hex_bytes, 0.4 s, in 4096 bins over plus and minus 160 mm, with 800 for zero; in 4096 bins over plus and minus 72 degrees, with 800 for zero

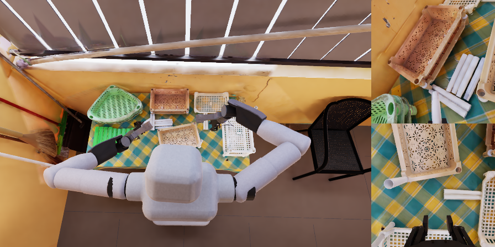R 174 1120 348, -21 98 -1, -2 0 100, 31. L -260 1189 381, 26 70 67, 54 47 -70, 16. Camera 1309, 1 95 31, 100 -1 0

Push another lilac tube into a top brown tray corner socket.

8008008008008008008CCAEF8F88557A2898BDDFFF
